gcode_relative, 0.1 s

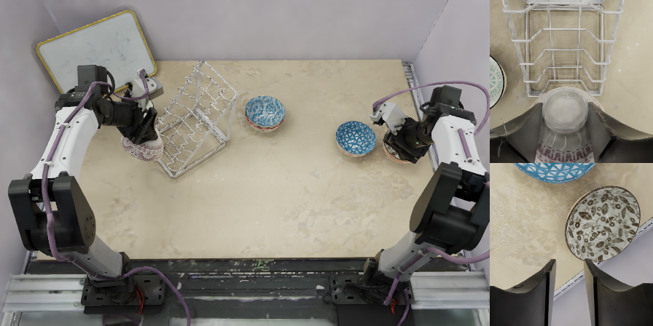R 343 -424 115, 38 13 -92, 78 -57 25, 30. L 375 255 171, 43 -56 -71, -77 -63 3, 48. Camera -165 15 963, 48 -1 -87, 0 -100 1

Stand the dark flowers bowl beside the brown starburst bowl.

T1 G91 G1 X-0.2 Y0.0 Z0.4 A0.1 B0.1 C0.1 S30.6
T2 G91 G1 X-0.3 Y-0.1 Z-0.4 A0.0 B0.0 C0.0 S4.9
